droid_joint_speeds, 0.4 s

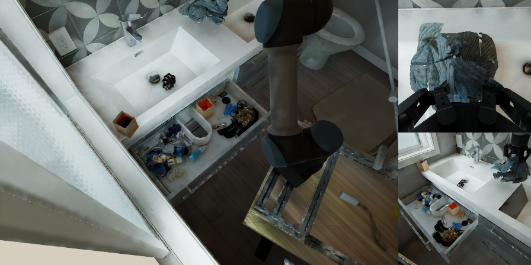R joints -208 -47 57 -113 -83 -27, 807 -238 185, 24 1 -97, 0 -100 -1, 44. Camera 4 596 983, 33 -31 -89, -65 -76 2

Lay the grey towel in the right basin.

[-0.11, 0.00, -0.25, 0.26, 0.02, -0.11, 0.95]
